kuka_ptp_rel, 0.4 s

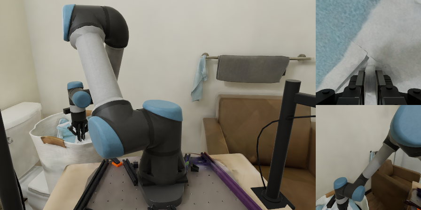R joints -157 -43 100 -146 -90 -15, 526 365 -99, 0 0 -100, 62 -79 0, 10. Camera -628 93 450, 94 -12 -31, -12 -99 0

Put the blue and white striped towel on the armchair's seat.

PTP_REL {A1 0.02, A2 -5.33, A3 0.11, A4 5.22, A5 0.00, A6 0.01}
GRIP(0.3)
